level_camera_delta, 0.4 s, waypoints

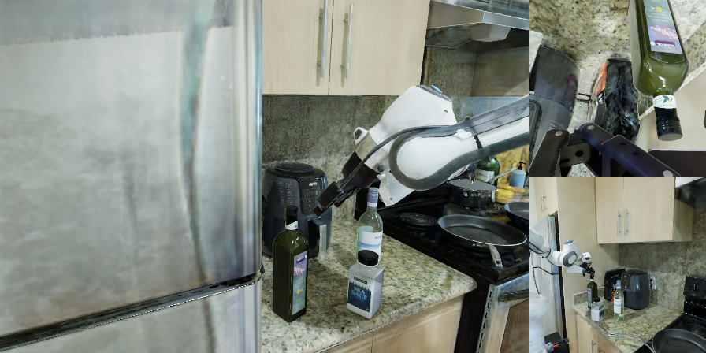R 151 265 723, -45 81 37, -66 -2 -75, 88. Camera 575, 0 24 97, 100 0 0

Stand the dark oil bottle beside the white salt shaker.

R457484499504492503499
